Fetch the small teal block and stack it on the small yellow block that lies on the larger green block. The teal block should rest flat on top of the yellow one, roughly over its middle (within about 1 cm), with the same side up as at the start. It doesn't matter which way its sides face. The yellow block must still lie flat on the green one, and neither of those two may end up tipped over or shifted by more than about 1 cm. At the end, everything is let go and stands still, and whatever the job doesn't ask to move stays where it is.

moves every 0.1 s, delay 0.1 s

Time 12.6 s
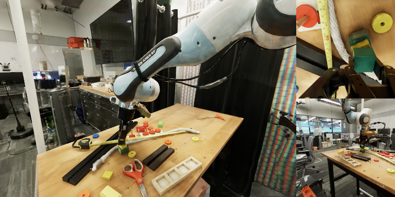C514 R466587378477597494526500403032e571478319

R504498498
R503497498
R503497499
R502497499
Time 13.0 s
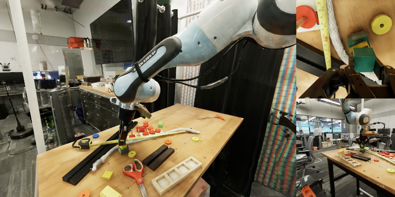C514 R467587378477597494526500404032e572477319

R501498500
hold
hold
hold
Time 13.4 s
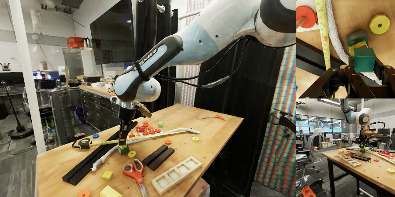C514 R467586378476597494526500403032e572477319

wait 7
R499503501
R498505502
R498506501
R498507501
R498507501500500500540
R498506501500500500540
R497505502500500500540
R497504502500500500540
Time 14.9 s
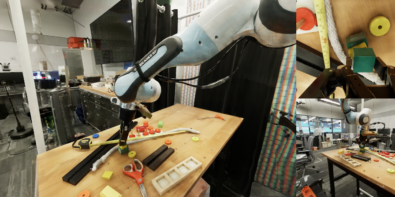C514 R467587378477597493526500403047e572477319

R497496502500500500535
R497488502500500500527
R497473502500500500518
R498459501500500500510
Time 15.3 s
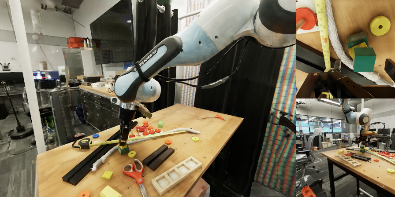C514 R467585378476597494526500403079e573476318

R500454499
R502455498
R503469497
R504483497
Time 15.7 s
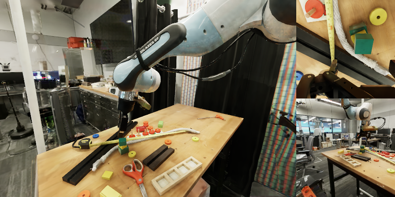C514 R466573379475597495527502404082e574474317

R503494498498501498500
R503498498498502498500
R503499499498502498500
R503499499498502498500
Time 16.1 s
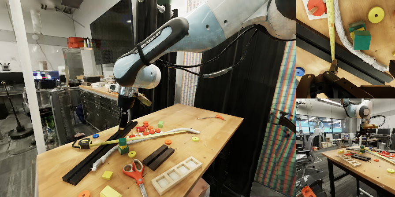C514 R466572378475597495527502404082e575473316

R502498499
R500497500
R499497500
R499499501
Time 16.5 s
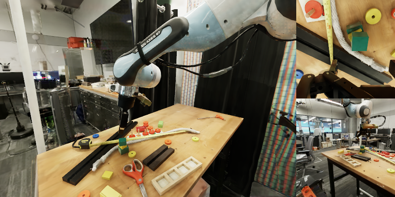C514 R467572378476597493526500403082e575473316

hold
hold
hold
hold
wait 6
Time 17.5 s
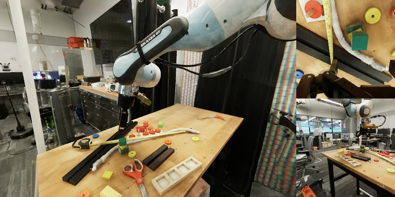C514 R467572378477597493526499403082e575474316

hold
hold
hold
hold
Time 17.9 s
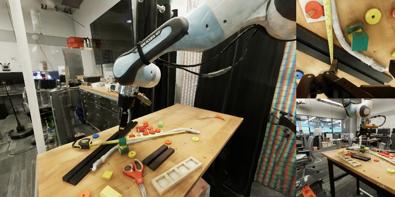C514 R467572378477597493526500403082e575474316

done
